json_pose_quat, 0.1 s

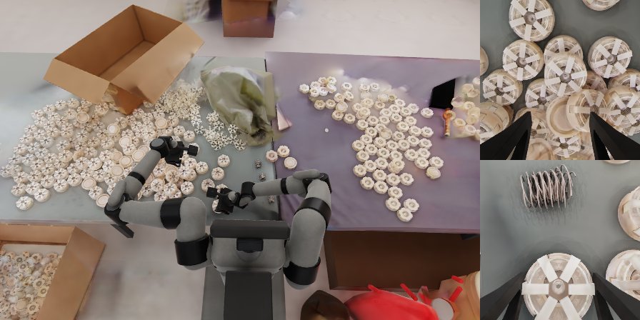R 298 134 35, 7 57 -82, 99 -14 -1, 60. L 470 324 136, 0 -9 -100, -100 4 0, 51. Camera -188 19 1233, 52 1 -85, 3 -100 0
{"right": {"position": [0.298, 0.134, 0.035], "rotation": [0.200, -0.720, -0.625, -0.226], "gripper": 0.060}, "left": {"position": [0.470, 0.324, 0.136], "rotation": [0.032, 0.694, -0.719, 0.032], "gripper": 0.051}}

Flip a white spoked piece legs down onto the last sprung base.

{"right": {"position": [0.295, 0.131, 0.029], "rotation": [0.199, -0.720, -0.624, -0.229], "gripper": 0.054}}
